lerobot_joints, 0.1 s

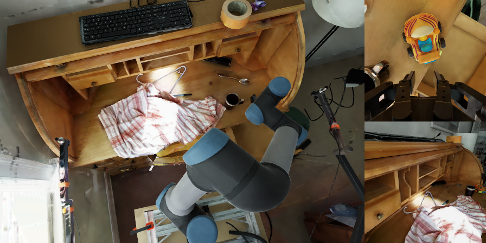R joints -238 -67 103 -132 -90 4, 436 -442 295, 5 -8 -100, -88 -47 -1, 32. Camera 153 36 1260, 32 -9 -94, -26 -96 0
{"j1.pos": -238.0, "j2.pos": -67.1, "j3.pos": 103.2, "j4.pos": -132.0, "j5.pos": -89.9, "j6.pos": 3.8, "grip.pos": 38}

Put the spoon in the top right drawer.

{"j1.pos": -236.0, "j2.pos": -65.5, "j3.pos": 100.5, "j4.pos": -129.4, "j5.pos": -90.4, "j6.pos": 8.8, "grip.pos": 37}
